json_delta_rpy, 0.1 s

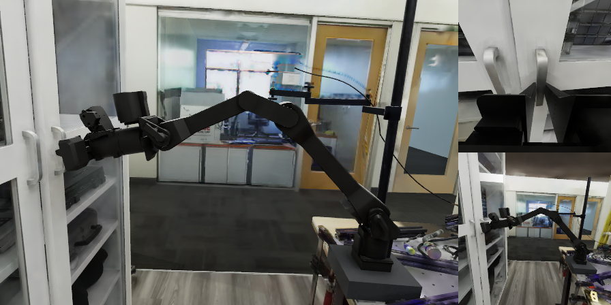R 690 -26 196, 98 -3 -21, -3 -100 0, 10. Camera 296 585 353, 4 -98 -21, -100 -5 5

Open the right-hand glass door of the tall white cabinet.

{"arm": {"position": {"x": -2.7, "y": 0.0, "z": 0.2}, "grip": 0.00}}
